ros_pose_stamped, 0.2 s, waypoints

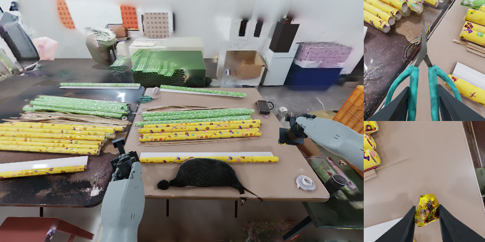R 735 -459 60, 39 -10 -92, -27 -96 -1, 32. L 598 321 87, 64 38 -67, 50 -86 0, 39. Base. Camera 155 61 694, 76 1 -65, 1 -100 -1
right_pose: {position: {x: 0.7352, y: -0.4585, z: 0.0601}, orientation: {x: 0.970, y: -0.132, z: 0.204, w: 0.024}}
right_gripper: {position: 0.0320}
left_pose: {position: {x: 0.5983, y: 0.3206, z: 0.0869}, orientation: {x: -0.882, y: -0.238, z: -0.392, w: 0.107}}
left_gripper: {position: 0.0394}
base: {forward: 0.0000, left: 0.0000, turn_left: 0.000}

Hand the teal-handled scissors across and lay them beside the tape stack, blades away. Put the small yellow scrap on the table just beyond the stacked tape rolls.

right_pose: {position: {x: 0.7253, y: -0.4564, z: 0.0635}, orientation: {x: 0.970, y: -0.127, z: 0.208, w: 0.024}}
right_gripper: {position: 0.0243}
left_gripper: {position: 0.0330}
base: {forward: 0.0000, left: 0.0000, turn_left: 0.001}
